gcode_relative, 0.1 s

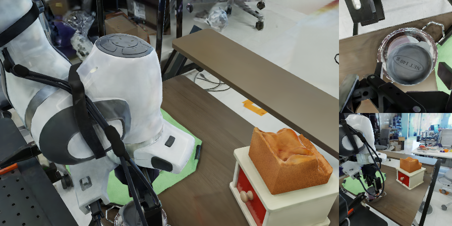R 447 -80 57, 0 -1 -100, 20 98 0, 83. Camera 271 -428 614, 43 63 -64, 83 -56 0

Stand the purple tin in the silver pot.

G91 G1 X0.4 Y0.3 Z15.4 A0.0 B0.0 C0.0 S82.4
